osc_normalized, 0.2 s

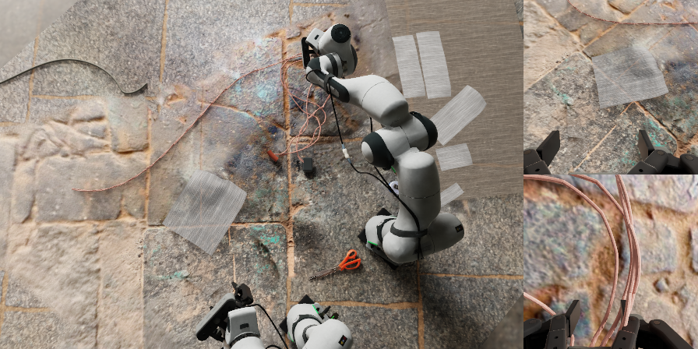R 731 -621 32, 22 -11 -97, 76 -61 24, 50. L 347 302 403, 49 -1 -87, 0 -100 2, 89. Camera 430 56 1329, 9 -10 -99, -73 -69 0

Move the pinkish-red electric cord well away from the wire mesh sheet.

[-0.039, 0.020, 0.146, 0.000, 0.000, 0.000, -0.12, 0.000, 0.000, 0.000, 0.000, 0.000, 0.000, -1.00]
